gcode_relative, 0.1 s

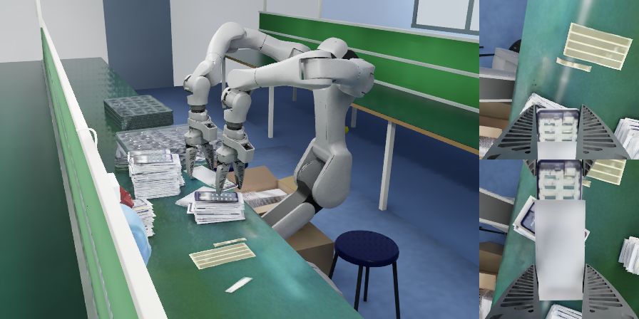R 501 -67 179, -1 0 -100, 95 31 -1, 87. L 443 105 170, 4 -15 -99, 95 31 -1, 79. Camera 945 1632 867, -31 -89 -34, -94 33 0

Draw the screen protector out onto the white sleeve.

T1 G91 G1 X1.6 Y-3.6 Z0.2 A0.0 B0.0 C0.0 S47.0
T2 G91 G1 X-0.7 Y4.0 Z0.4 A0.0 B0.0 C0.0 S38.5
